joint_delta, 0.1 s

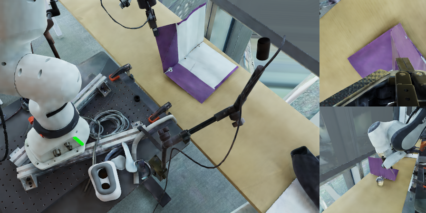R joints 40 29 -14 -113 -22 123 74, 517 168 212, -5 -48 -87, 51 74 -44, 2. Camera 15 -503 990, 32 41 -86, 79 -62 0

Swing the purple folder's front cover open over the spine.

R500500500496499502503498
